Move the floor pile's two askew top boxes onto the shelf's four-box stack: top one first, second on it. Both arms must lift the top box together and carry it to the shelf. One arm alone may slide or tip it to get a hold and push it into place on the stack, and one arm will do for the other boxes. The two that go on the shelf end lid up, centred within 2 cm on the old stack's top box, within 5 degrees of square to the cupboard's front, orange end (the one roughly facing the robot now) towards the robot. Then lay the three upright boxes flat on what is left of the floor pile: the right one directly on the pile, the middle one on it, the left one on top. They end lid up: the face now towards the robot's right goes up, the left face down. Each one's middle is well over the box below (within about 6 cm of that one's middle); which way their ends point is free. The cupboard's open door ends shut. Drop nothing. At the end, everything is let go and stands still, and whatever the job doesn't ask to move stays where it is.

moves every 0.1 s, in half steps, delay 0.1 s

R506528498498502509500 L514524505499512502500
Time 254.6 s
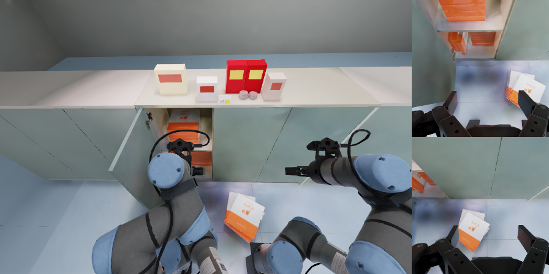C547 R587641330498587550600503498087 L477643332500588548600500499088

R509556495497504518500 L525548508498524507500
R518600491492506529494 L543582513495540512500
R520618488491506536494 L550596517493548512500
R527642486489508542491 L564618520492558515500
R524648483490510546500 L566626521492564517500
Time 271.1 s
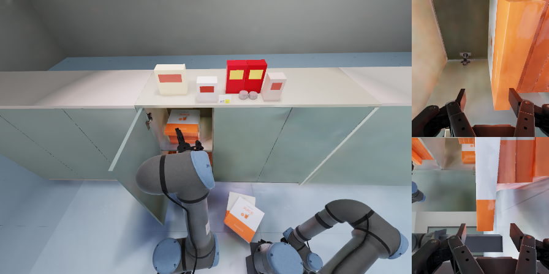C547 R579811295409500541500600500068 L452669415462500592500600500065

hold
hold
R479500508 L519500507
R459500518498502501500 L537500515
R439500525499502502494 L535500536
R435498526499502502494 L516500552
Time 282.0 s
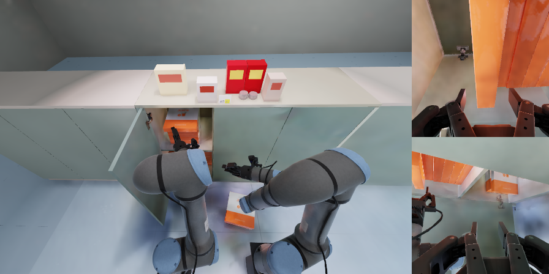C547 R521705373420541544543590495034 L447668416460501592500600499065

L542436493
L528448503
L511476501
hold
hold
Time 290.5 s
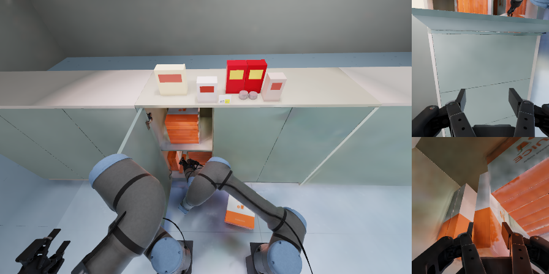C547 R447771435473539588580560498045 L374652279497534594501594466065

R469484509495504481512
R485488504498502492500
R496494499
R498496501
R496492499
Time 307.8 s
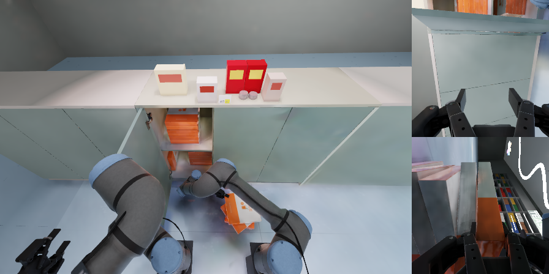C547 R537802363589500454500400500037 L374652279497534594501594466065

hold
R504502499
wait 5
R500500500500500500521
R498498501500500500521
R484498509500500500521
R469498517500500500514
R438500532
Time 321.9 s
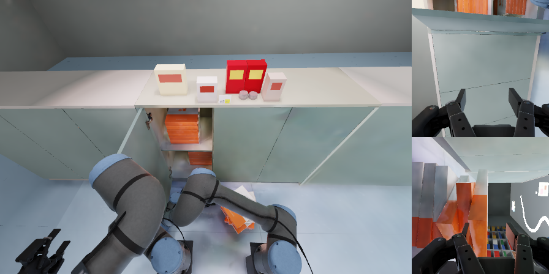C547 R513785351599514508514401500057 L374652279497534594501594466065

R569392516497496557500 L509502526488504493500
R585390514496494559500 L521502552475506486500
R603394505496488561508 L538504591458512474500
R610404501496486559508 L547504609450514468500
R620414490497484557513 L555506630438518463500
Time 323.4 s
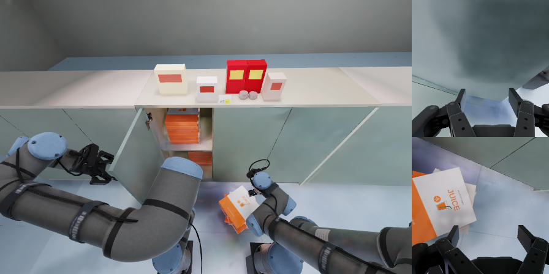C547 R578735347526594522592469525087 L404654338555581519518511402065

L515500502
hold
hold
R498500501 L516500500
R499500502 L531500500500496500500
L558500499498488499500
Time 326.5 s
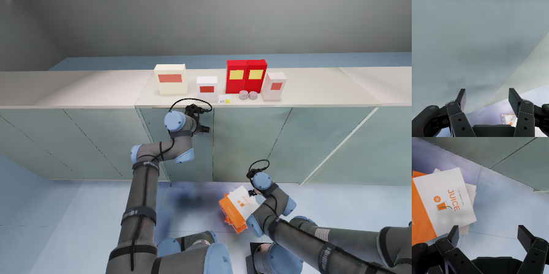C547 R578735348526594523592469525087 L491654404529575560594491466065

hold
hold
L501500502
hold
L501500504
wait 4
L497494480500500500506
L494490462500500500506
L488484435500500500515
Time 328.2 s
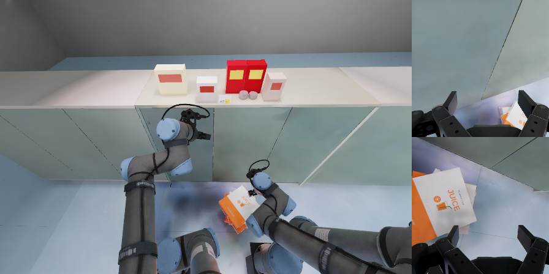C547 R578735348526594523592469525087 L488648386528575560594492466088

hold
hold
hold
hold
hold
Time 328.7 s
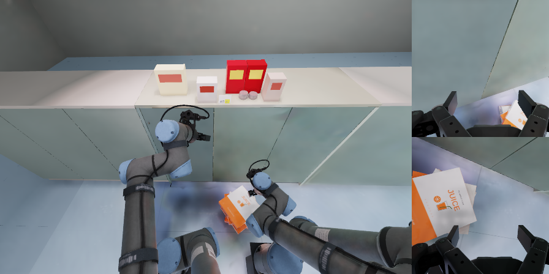C547 R578735348526594523592469525087 L488649386529575560594492466088

hold
hold
hold
hold
hold
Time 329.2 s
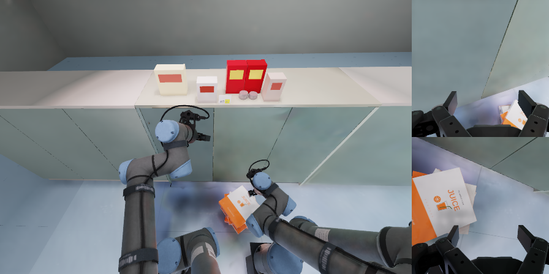C547 R578735348526594523592469525087 L488649386529575560594491466088

hold
hold
hold
hold
hold
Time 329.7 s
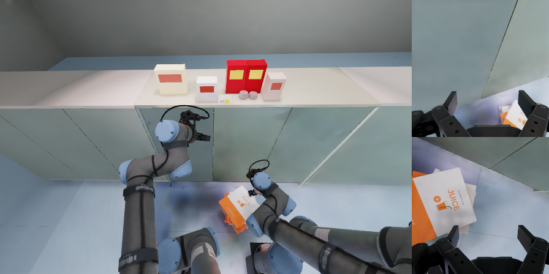C547 R578735348526594523592469525087 L488649386529575560594491466088

done
